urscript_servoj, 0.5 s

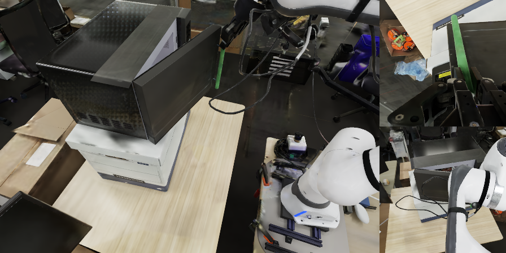R joints -20 -33 -7 -123 0 114 -4, 425 -211 525, 38 -13 -91, 36 93 2, 15. Camera 345 390 863, 19 -58 -79, -95 -32 0
servoj([-0.3412, -0.5783, -0.1182, -2.1471, -0.0076, 1.9961, -0.0748])
rq_move(213)

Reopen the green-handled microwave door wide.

servoj([-0.5006, -1.1014, 0.2054, -2.3996, -0.0201, 1.7005, 0.5240])
rq_move(255)
